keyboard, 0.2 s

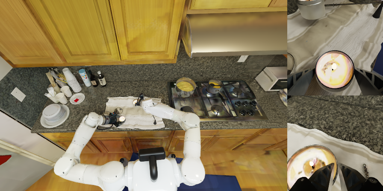R -56 1022 758, -25 69 68, 94 -1 35, 4. L -220 1051 575, 61 69 40, 54 0 -84, 60. Camera 1116, -2 78 63, 100 2 0

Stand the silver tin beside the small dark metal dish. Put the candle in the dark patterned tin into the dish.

R> a19 s12 x4 L> a12 r1 w25 q1 x41
